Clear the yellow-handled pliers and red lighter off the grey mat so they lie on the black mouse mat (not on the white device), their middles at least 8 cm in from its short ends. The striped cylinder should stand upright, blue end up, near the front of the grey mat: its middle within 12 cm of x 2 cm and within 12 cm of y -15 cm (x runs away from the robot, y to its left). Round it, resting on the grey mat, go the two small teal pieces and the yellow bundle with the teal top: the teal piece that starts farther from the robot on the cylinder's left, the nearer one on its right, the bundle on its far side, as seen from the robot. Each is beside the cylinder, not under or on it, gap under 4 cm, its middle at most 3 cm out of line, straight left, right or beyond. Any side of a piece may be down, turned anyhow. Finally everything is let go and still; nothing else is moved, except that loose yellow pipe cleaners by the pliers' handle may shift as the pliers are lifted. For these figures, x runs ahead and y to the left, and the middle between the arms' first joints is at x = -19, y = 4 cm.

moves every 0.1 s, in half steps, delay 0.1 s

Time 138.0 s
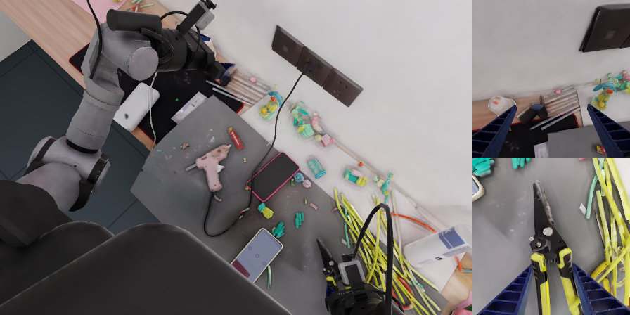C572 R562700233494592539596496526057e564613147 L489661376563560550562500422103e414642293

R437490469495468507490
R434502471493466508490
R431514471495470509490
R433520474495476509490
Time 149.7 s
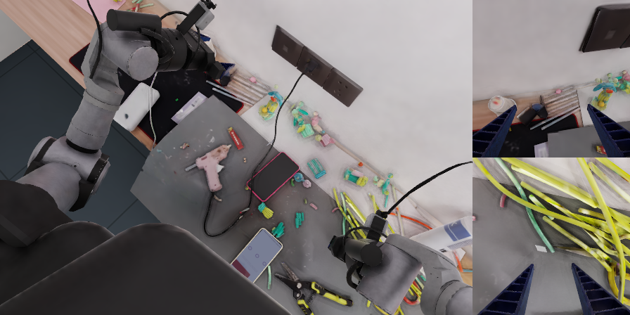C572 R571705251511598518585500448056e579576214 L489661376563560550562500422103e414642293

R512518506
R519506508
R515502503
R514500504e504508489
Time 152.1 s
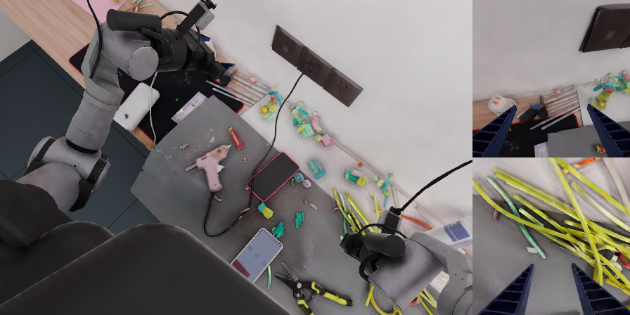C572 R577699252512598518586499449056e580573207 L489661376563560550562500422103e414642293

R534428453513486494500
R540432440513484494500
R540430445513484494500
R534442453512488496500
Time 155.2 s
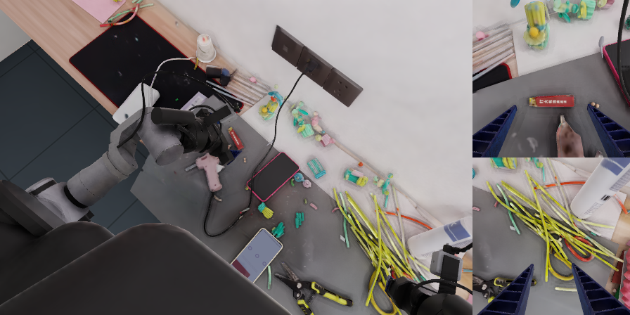C572 R590676236514593534593499463056e577562168 L496701333559575531547501412103e406650271

L508516504
L507516502
L504514502
L504514502
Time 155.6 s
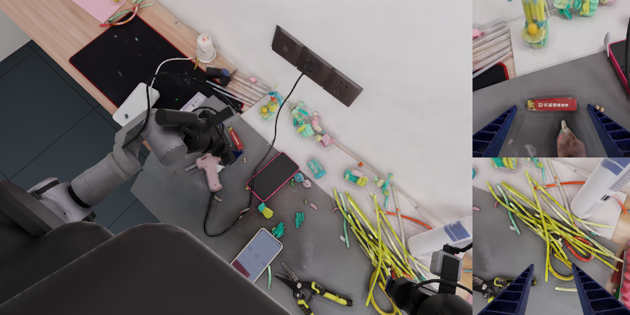C572 R590676236514593534593499463056e577562168 L497705333559575531547501412103e407651271

L505512503
L505512503
L504506502500500500460
L502502499500500500460
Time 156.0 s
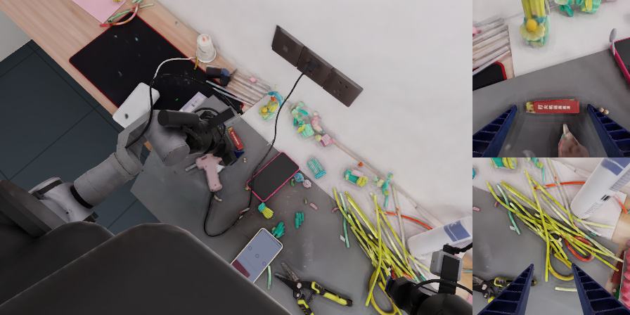C572 R590676236514593534593499463056e577562168 L498707334559575531547501412096e408651271

L500500500500500500460
L500500500500500500460
L500500500500500500460
L502500499500500500460
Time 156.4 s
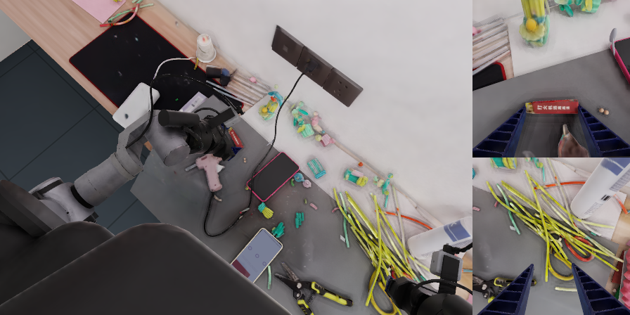C572 R590676236514593534593499463056e577562168 L498707334559575531547501412073e408651271

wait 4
L498474501
L497450502500498500490
L485430522503488500490
L473424537503480500490
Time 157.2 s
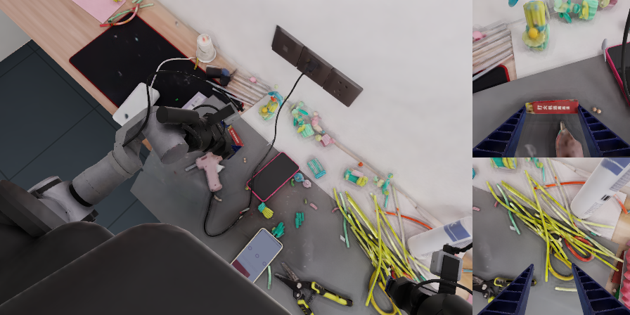C572 R590676236514593534593499463056e577562168 L497701334558575532549500413073e408651272

L470434539502480499490
L469448538502480499490
L480472523503488500490
L496490508
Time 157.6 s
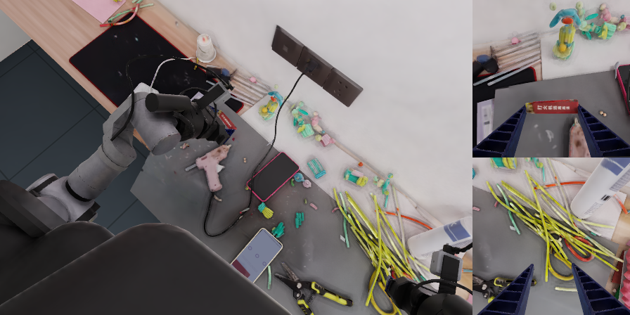C572 R590676236514593534593499463056e577562168 L492689341553575540561500420073e408650273

L498500501
hold
hold
L498502504498498501490e501500502
L493508511496492501490e505500506
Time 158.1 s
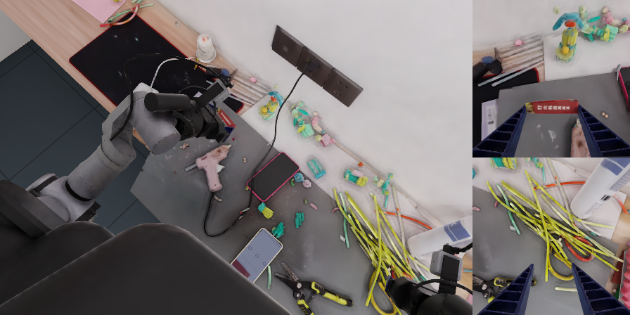C572 R590676236514593534593499463056e577562168 L491688341552575541561501421073e408650274

L486516524494482502490e509498511
L478526533491472505490e514498517
L474532538489466506490e517496522
L466534545491462507490e520496525
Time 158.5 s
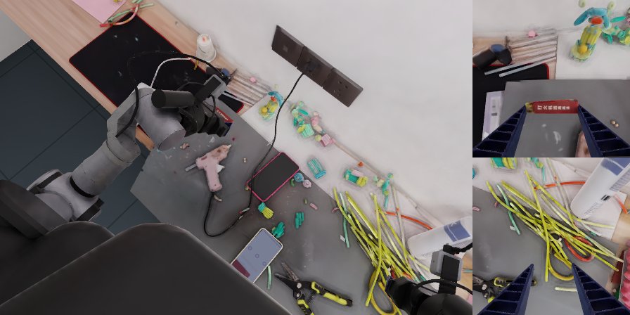C572 R590676236514593534593499463056e577562168 L488692346544578545574498432073e410650276

L460534550491456507490e524494527
L455532553491452507490e526492530
L451526554493448508490e528492532
L450520555499446508490e529490530
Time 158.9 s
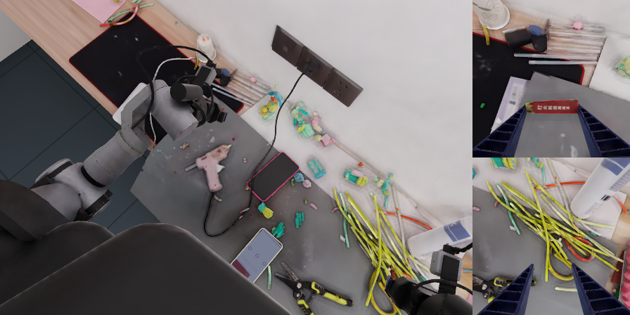C572 R590676236514593534593499463056e577562168 L479699357523583551593498463073e415649281

L448514554502446506490e528488529
L446508551505448506490e527488527
L445502549508450507490e527486527
L451494544511452504490e526486526
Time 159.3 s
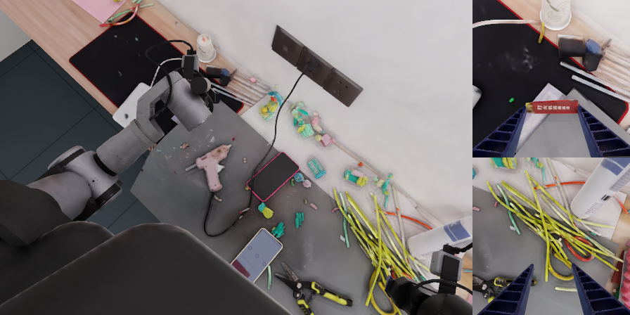C572 R590676236514593534593499463056e577562168 L468701368497582557600501503073e421647287

L454490539512458503490e521488524
L461488534512466503490e518488519
L466488527510470503490e518490516
L475488520507478502490e513492513
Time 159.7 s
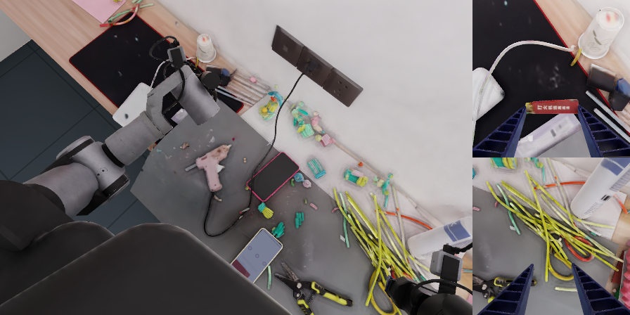C572 R590676236514593534593499463056e577562168 L459699376478577560594501533073e425644291

L486492511504488502490e506496508
L494498505e501498502
hold
hold
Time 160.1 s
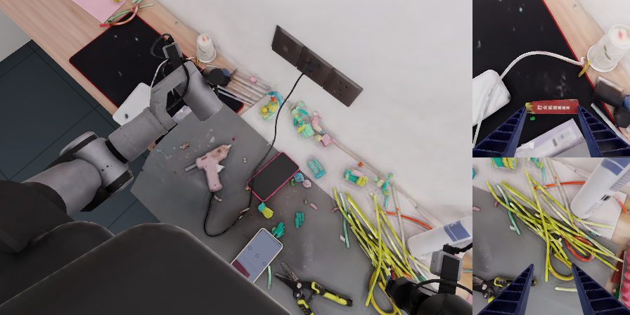C572 R590676236514593534593499463056e577562168 L457698378473575560592501540073e427643293

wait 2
L495518507
L493538513
L491548515
L496550514
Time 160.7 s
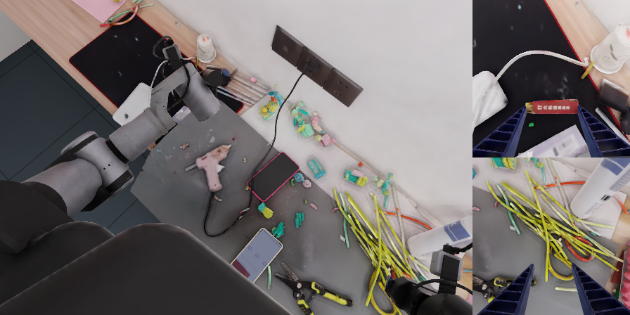C572 R590676236514593534593499463056e577562168 L456703380473575561591501540073e428643293

L495536509
L495524504
L500512503500500500516
L502504499500500500516
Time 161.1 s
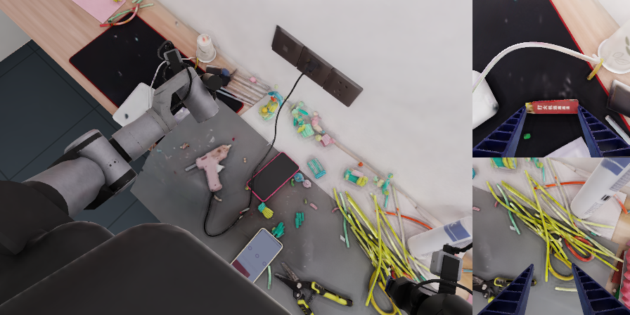C572 R590676236514593534593499463056e577562168 L455709382472575561591501541074e430642294

L504500499500500500512
hold
hold
hold
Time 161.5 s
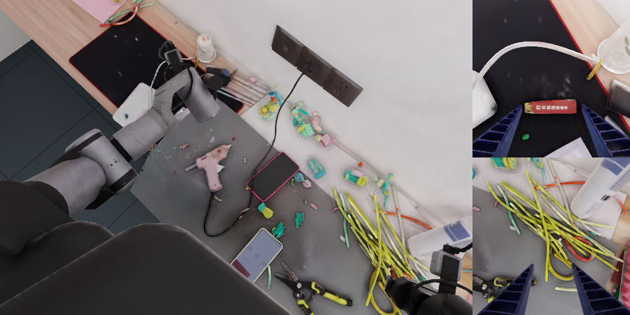C572 R590676236514593534593499463056e577562168 L455709382472574561591501541087e430642294

hold
L504476486500502500500
L510448477
L524432463503512498500
L533428448502522496500
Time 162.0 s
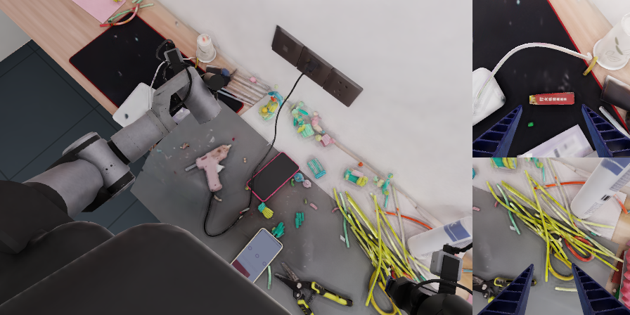C572 R590676236514593534593499463056e577562168 L457703378473574561592501539087e427644292

L539434430502532496500
L547434427505536496500
L548438419502538496506
L549436420502538496506
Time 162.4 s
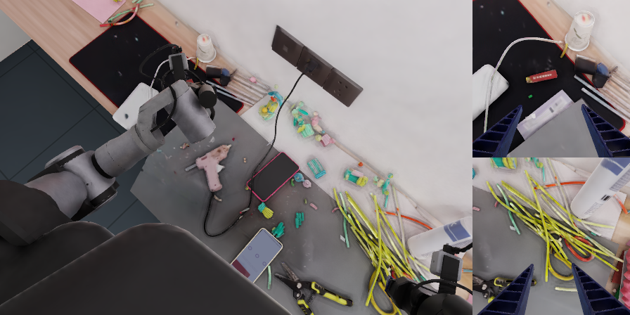C572 R590676236514593534593499463056e577562168 L465689363490574566599499517088e418647286

L547436421503538498505
L549438420502538496500
L539446433502532496500
L530456445503526498500
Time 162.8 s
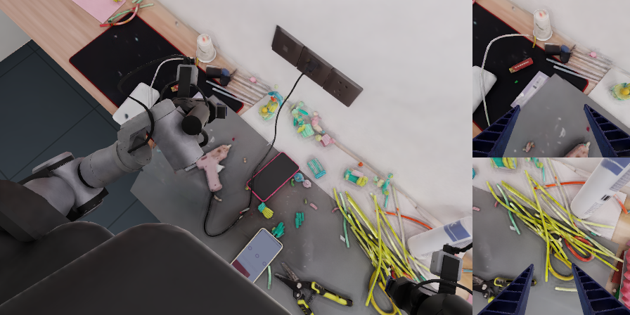C572 R590676236514593534593499463056e577562168 L475677347509574567599497490094e412647283

L516476472502514499500e498504491
L504492492e502504493
hold
hold
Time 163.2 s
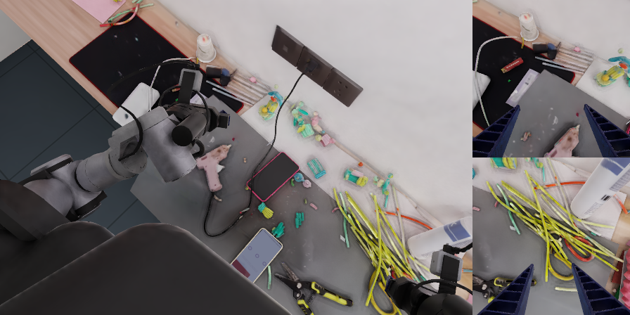C572 R590676236514593534593499463056e577562168 L478672341516573566598496481094e411648282

hold
L512502496500506500500e501500502
L546510481498522501500e509500505
L594518458497544502500e523498513
L635524431496562501500e533498519
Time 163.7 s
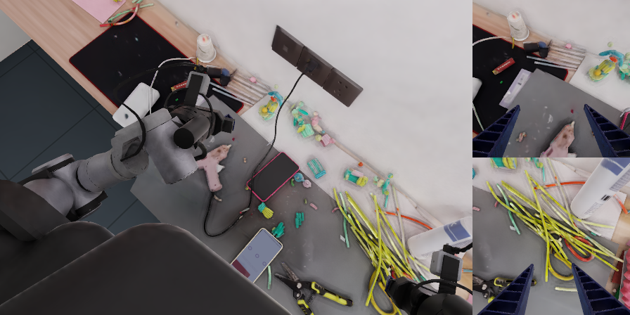C572 R590676236514593534593499463056e577562168 L485674338523574564595496469094e413647283

L660528399496576501500e541496523
L669530366496588501500e548494525
L667528334497596500500e554492526
L649526308499598496500e556488525
